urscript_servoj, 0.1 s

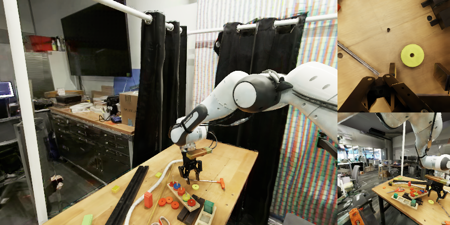R joints -13 53 1 -85 0 120 0, 606 -135 30, -31 7 -95, 23 97 0, 55. Camera 136 468 606, 71 -65 -25, -68 -74 -1
servoj([-0.2316, 0.9258, 0.0149, -1.4823, -0.0054, 2.0989, 0.0083])
rq_move(83)

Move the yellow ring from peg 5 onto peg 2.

servoj([-0.2324, 0.7328, 0.0134, -1.8488, -0.0073, 2.4664, 0.0092])
rq_move(82)
